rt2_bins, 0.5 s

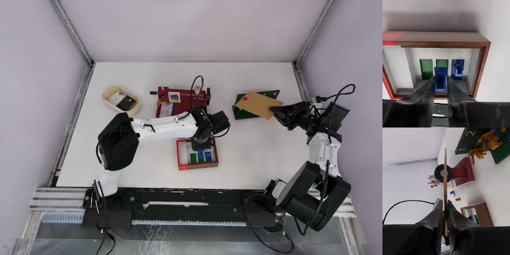R 294 -314 211, 80 51 -31, -21 -24 -95, 3. L 199 -41 77, 31 3 -95, 13 -99 1, 14. Camera -147 -22 874, 48 2 -88, 2 -100 -1

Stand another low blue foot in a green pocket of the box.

0 128 128 128 128 128 128 255 125 128 117 128 128 128 255
